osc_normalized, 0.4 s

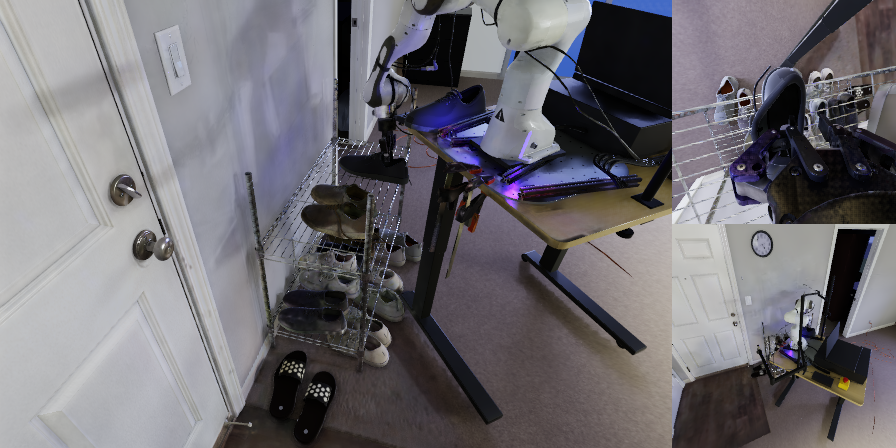R 89 -506 -225, 2 31 -95, 75 62 22, 37. Camera 827 752 570, -29 -73 -62, -93 37 0

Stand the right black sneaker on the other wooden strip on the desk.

[0.001, 0.026, -0.093, 0.000, 0.000, 0.000, 0.17]
